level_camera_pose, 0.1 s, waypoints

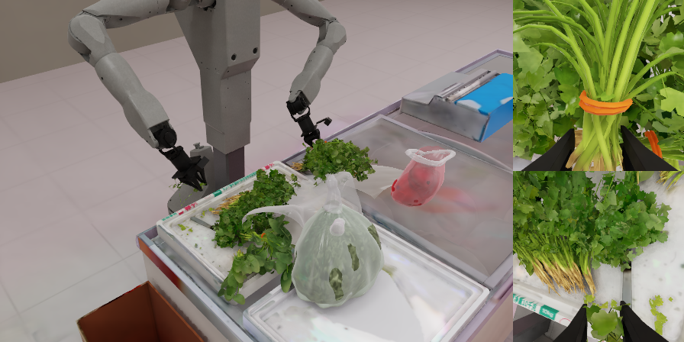R -187 913 1246, 54 84 -7, -49 25 -84, 27. L 268 1023 1670, 48 81 -34, -22 -27 -94, 36. Base. Camera 1082, 0 56 83, 100 0 0
R453728561554584493451525416027 L567756668548581466478473406036 B500500500

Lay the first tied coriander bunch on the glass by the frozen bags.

R445729553554584489446524419025 L568753667547581465477473407031 B500500501
